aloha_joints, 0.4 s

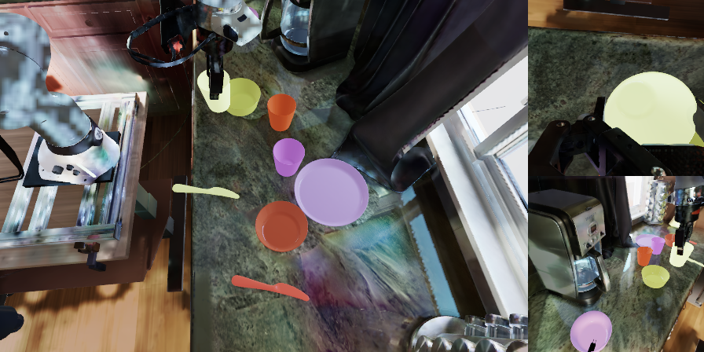R joints 5 -19 1 -143 0 114 0, 378 39 160, -20 -3 -98, -9 100 -1, 77. Camera 463 -475 676, 3 45 -89, 100 -7 0
[0.094, -0.327, 0.011, -2.488, -0.003, 1.990, 0.008, 0.87]

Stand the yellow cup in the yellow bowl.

[0.138, -0.171, 0.053, -2.340, 0.007, 1.962, -0.010, 0.66]
